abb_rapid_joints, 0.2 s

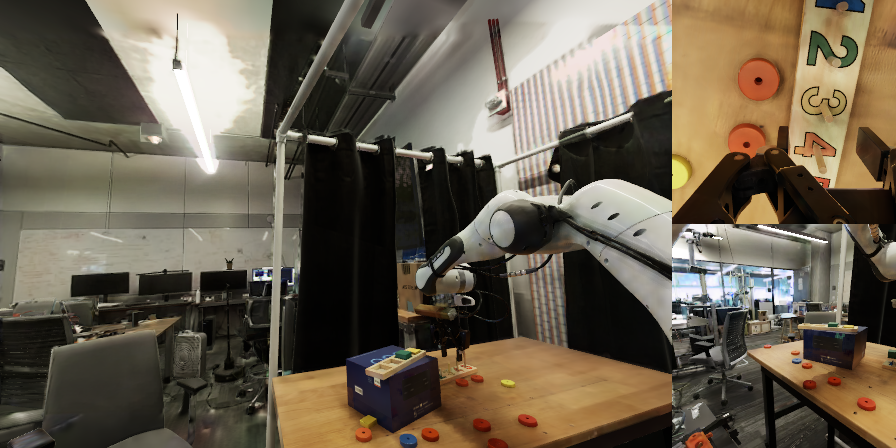R joints -16 38 -3 -81 2 120 61, 689 -226 64, 1 1 -100, 99 17 1, 50. Camera -57 508 389, 90 -40 15, -40 -92 -5
MoveAbsJ [-15.9,38.1,-3.0,-81.2,1.6,119.7,61.1], vmax, fine, tool0;
g_MoveTo 49.8;

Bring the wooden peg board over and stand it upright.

MoveAbsJ [-14.9,39.7,-3.9,-79.6,1.3,119.3,65.7], vmax, fine, tool0;
g_MoveTo 67.3;
